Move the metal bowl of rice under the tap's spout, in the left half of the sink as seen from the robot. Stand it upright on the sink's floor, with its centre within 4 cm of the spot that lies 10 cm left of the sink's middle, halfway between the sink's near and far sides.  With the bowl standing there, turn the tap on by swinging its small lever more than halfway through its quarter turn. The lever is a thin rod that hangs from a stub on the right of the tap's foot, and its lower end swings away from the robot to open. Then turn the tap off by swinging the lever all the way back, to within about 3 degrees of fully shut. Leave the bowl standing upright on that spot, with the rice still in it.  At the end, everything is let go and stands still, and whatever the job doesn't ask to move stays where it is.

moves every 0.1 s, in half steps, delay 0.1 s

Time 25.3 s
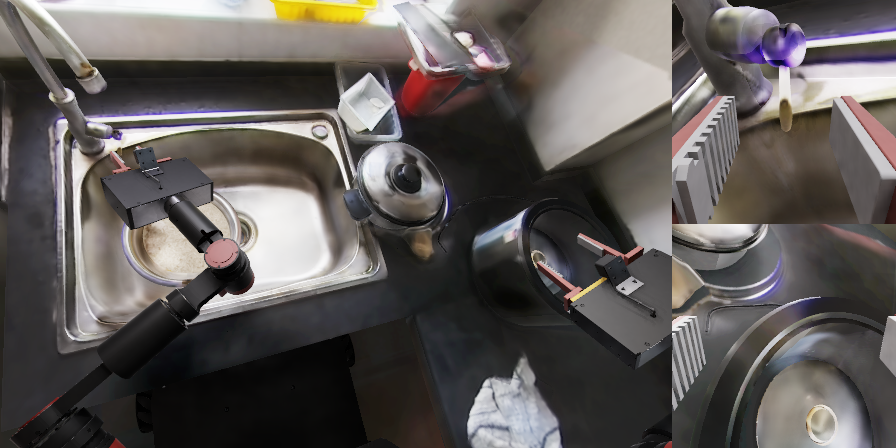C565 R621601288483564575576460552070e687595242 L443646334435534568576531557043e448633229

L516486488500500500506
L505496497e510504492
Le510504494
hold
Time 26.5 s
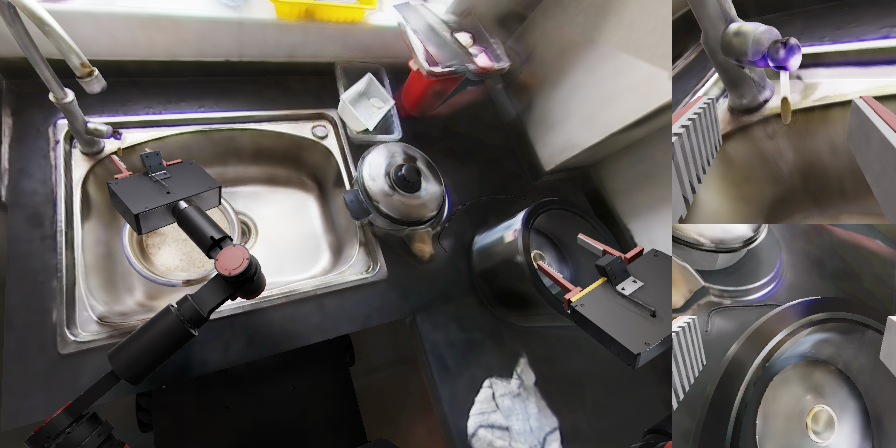C565 R621601288483564575576460552070e687595242 L445644332435534568576531557050e450633228

hold
hold
hold
hold
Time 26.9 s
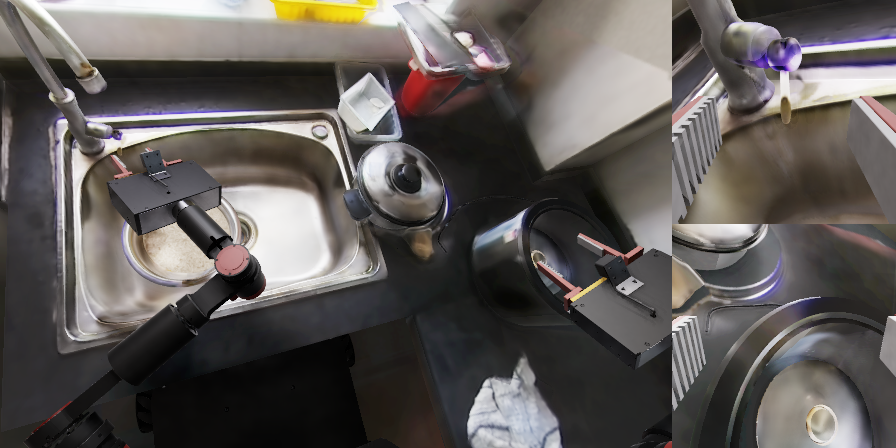C565 R621601288483564575576460552070e687595242 L445644332435533568576531557050e450633228

done
